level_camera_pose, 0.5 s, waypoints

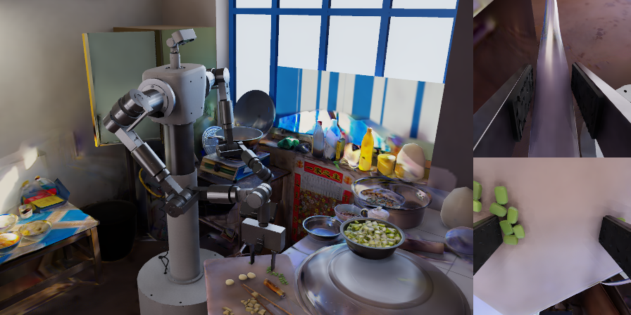R 103 959 1401, 0 100 0, -87 0 49, 80. L 69 994 1672, -28 62 -73, -94 0 35, 30. Camera 986, 0 34 94, 100 0 0
R526740600500600500413500549080 L517749668472562427406500535030

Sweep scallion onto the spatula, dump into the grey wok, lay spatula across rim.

R512740608500600500413500549080 L517749668472562427406500535000
